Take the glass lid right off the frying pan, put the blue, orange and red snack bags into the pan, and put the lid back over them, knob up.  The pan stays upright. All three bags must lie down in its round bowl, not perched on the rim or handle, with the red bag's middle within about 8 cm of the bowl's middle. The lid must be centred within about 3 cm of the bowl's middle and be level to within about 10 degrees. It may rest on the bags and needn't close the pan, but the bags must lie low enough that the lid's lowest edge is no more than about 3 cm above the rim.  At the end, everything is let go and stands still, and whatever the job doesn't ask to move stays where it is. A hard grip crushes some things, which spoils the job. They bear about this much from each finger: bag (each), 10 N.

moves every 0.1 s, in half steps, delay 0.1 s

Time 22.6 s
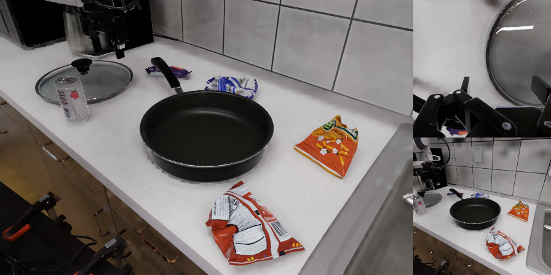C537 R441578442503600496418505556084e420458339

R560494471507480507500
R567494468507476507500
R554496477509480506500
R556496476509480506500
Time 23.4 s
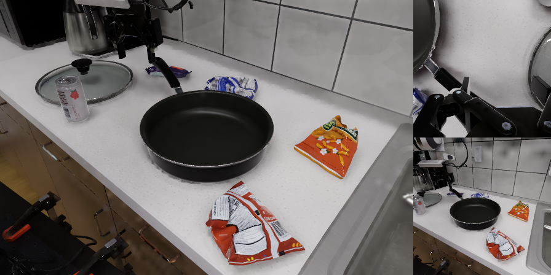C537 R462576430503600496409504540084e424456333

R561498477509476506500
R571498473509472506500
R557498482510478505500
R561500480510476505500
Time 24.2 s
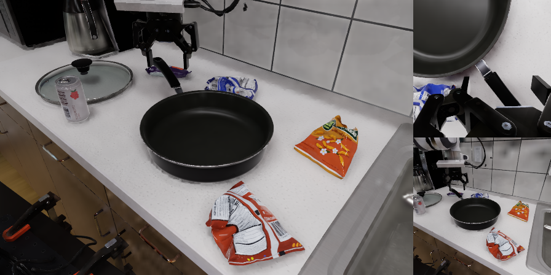C537 R483576419502600495402503519084e428455330

R566500481509474503500
R577502479510470505500
R563502487510476505500
R569502489509476503500
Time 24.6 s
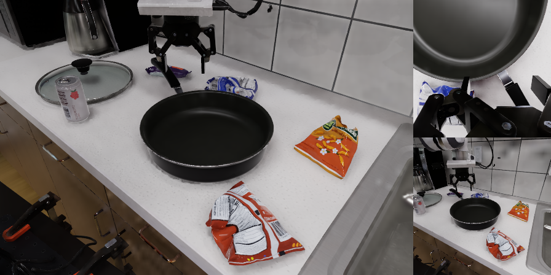C537 R492576412502600495400502508084e430455328

R574504490509474503500
R585506488509472503500
R572508496509476503500
R577512493509476503500
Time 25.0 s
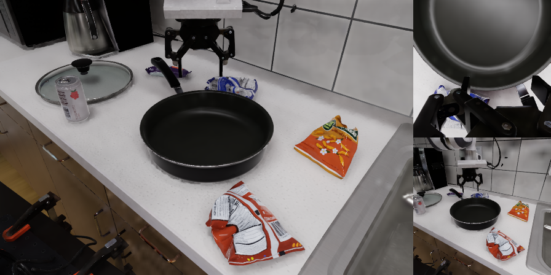C537 R502576406502600496400502496084e433456327

R579514494508474505500
R591514489508472505500
R576514496508478505500
R579514494508478505500
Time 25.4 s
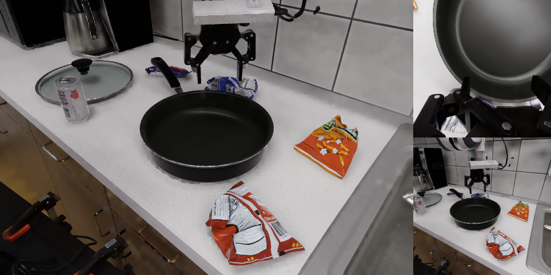C537 R512576401502600496401501485084e436457327

R581514493508476505500
R589514487508472505500
R575512494508478505500
R577512490506478506500
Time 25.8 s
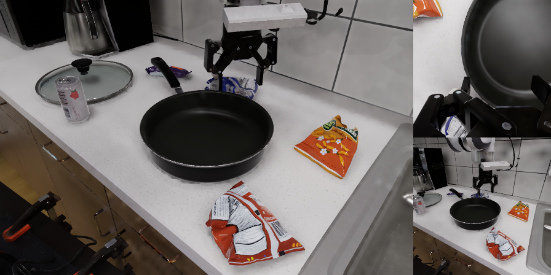C537 R523577396502600497403502475084e440458327

R581512488506476506500
R590512484506474506500
R576512491506480506500
R580514491506480506500
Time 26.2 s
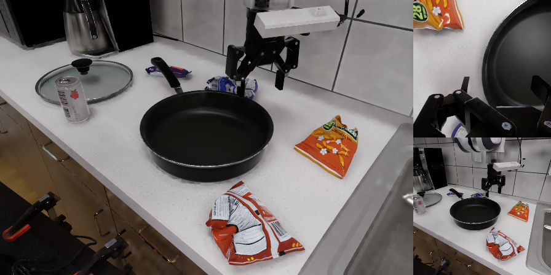C537 R533577390502600497406501465084e445461327

R583516489508480505500
R593516485508478505500
R577516490508482505500
R582516490508482505500
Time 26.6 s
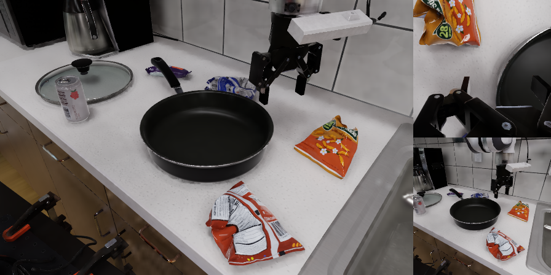C537 R543578385503600497410501457084e450464328

R585516488508480505500
R591516486508480505500
R580516491508484505500
R573516495508486505500
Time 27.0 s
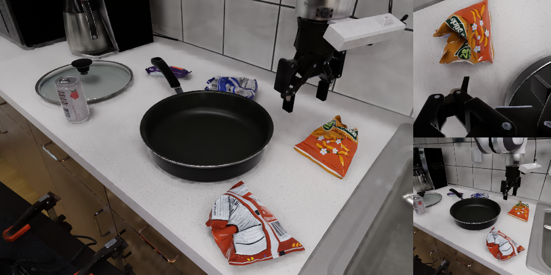C537 R553578379503600496413500450084e455467327

R565516501508488505500
R559514502508488505500
R554514503508490505500
R548514504508492505500
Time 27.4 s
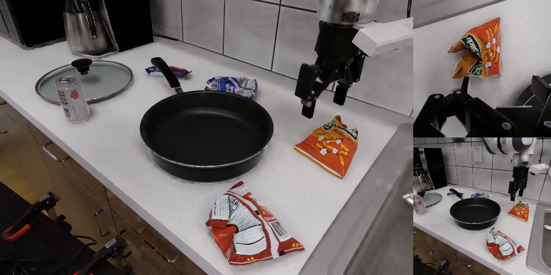C537 R561579376502600496416500446084e459470328

R543514508509492503500
R539514508509492503500
R535514510509492503500
R534514509510494505500
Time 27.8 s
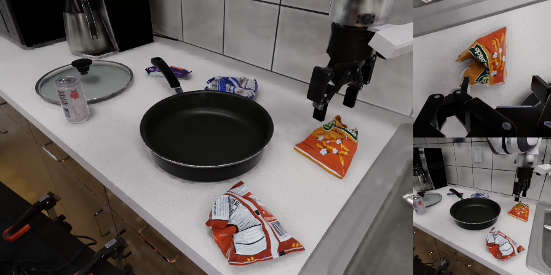C537 R565579374502600496417500444084e462473328

R533514510510494505500
R529514512509494503500
R524514515509494503500
R518514517509496503500
